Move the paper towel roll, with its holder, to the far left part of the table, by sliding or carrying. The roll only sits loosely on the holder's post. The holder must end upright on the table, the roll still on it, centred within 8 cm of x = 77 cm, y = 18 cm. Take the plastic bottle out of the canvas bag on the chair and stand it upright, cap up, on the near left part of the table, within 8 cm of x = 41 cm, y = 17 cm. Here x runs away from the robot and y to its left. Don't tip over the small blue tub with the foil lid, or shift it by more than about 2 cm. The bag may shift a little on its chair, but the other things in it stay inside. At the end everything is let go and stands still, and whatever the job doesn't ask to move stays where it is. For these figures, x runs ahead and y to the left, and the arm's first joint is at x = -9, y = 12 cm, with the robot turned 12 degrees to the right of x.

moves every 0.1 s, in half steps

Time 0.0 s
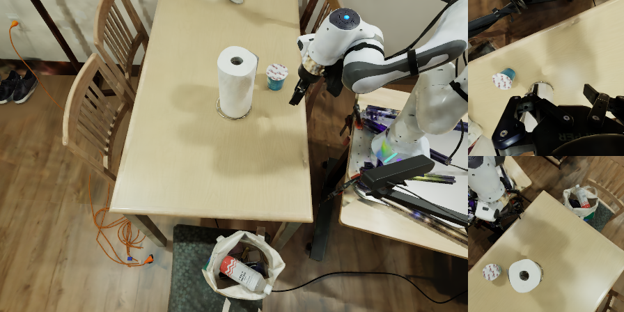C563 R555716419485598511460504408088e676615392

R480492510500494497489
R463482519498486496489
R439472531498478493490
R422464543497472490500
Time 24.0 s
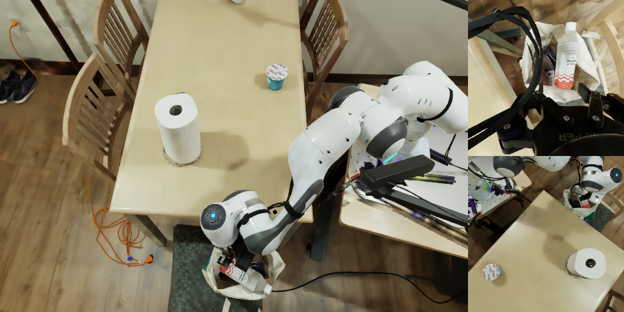C563 R506783299519598493453502412071e588674365

R490538447494510501500
R488534450494510501500
R490530454494508501500
R490522460496506502500
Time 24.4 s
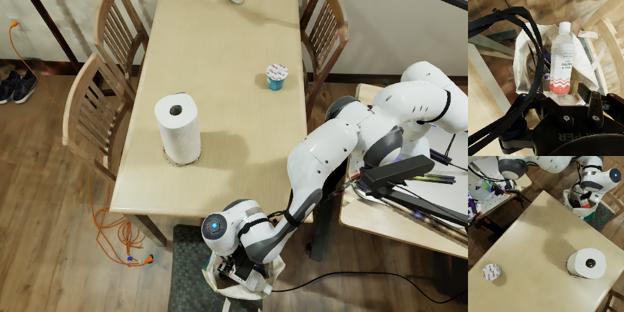C563 R506789294518598492451502413071e588681362

R492518464496506502500
R494512468496506502500
R492510471497506500500
R493508472496506499500
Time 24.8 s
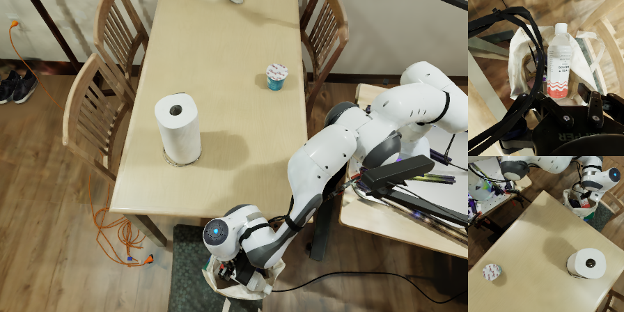C563 R507792291518598491450501413071e588685360

R492510474496506499500
R495512474496506499500
R495508476
R497502480
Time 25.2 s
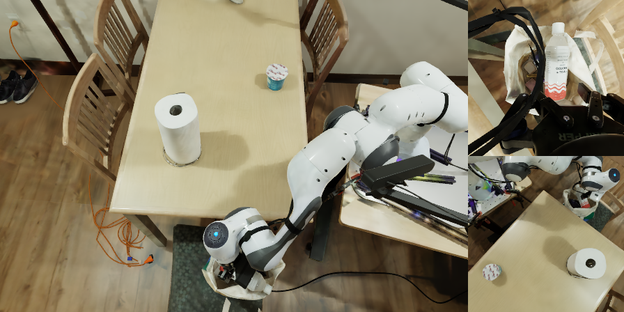C563 R507794290518598491449501414071e589688360

R495496484
R495494486
R495492486
R497494488
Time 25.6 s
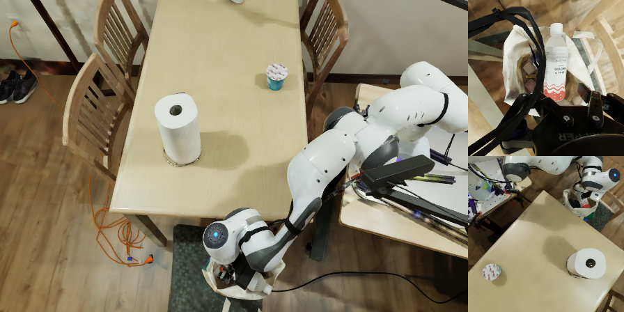C563 R506793289518598490449501414071e589689359

R497496490
R498500493
hold
hold
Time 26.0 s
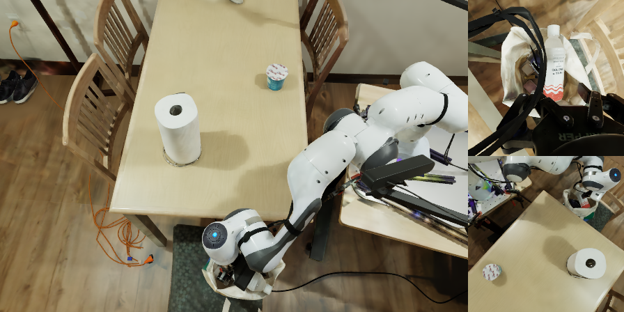C563 R506793288518598489448500415071e589690359

hold
hold
hold
hold
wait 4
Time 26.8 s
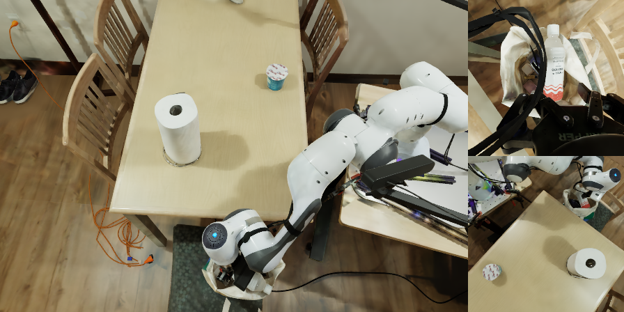C563 R506793288518598489448500415071e589690359

R511512498502500501517
R522528494503500502517
R537550488504500505516
R548568484504500508500
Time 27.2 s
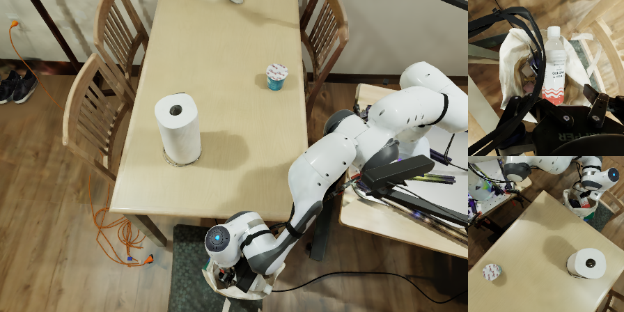C563 R509797286518598489447500415087e589690358

R547576485504500508500
R542570492506500509500
R530558497506500509500
R517548501506500509500
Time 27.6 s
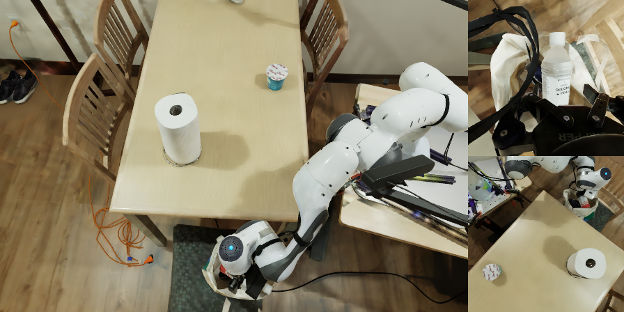C563 R514806284515598491447500415087e591691355

R509540504504498508500
R504536505504498508500
R501532506504498508500
R499530504504498508500
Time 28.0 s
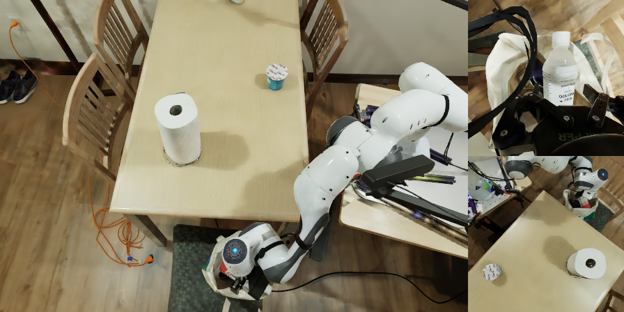C563 R516812284514599492447501415087e592693354

R499522502504498508500
R497520500504498508500
R496520502504498508500
R494524501503498510500
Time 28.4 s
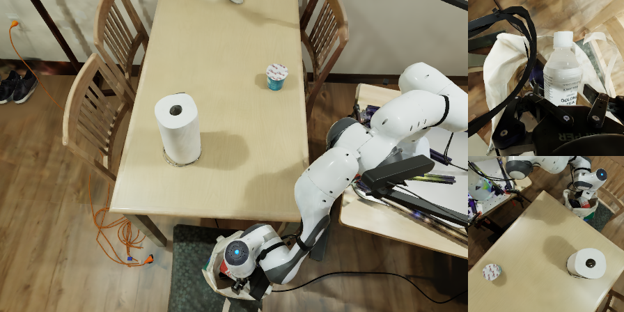C563 R517814284514599492446501416087e592694354

R493522502503498510500
R493518502503498510500
R493512502504498508500
R493508502502496507500
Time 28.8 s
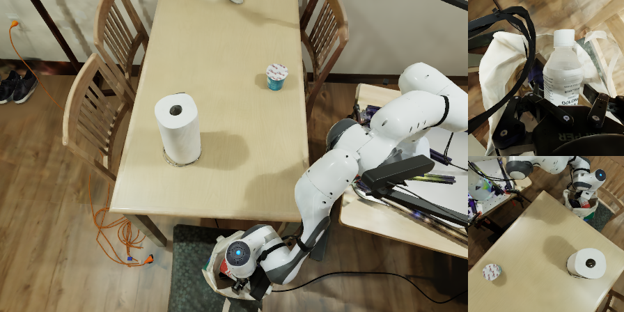C563 R517816284513599493446500416087e592695353

R493506502502496507500
R493506502502496507500
R497506500
R500504500
